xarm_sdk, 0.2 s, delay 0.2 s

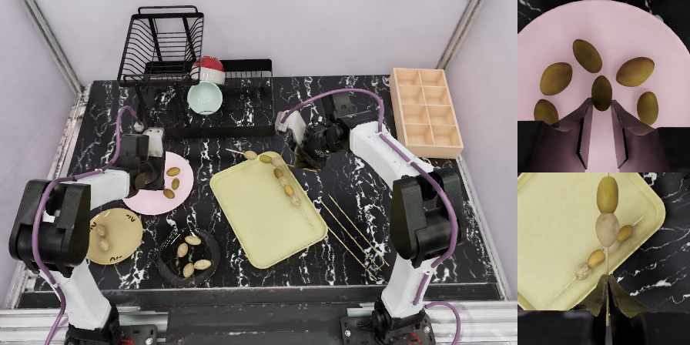R 383 -132 130, 21 66 -72, 95 -30 1, 2. L 416 240 27, 63 -10 -77, -15 -99 0, 19. Camera -151 -25 956, 53 -1 -85, -4 -100 -1
right.set_servo_cartesian([383.1, -132.2, 129.8, 179.4, -43.5, 73.1])
right.set_gripper_position(16)
left.set_servo_cartesian([415.6, 239.7, 27.0, 179.7, -40.0, -8.5])
left.set_gripper_position(183)

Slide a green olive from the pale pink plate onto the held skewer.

right.set_servo_cartesian([383.1, -132.2, 129.8, 179.3, -43.6, 73.1])
right.set_gripper_position(0)
left.set_servo_cartesian([420.4, 232.3, 70.5, 191.5, -39.5, -28.0])
left.set_gripper_position(166)
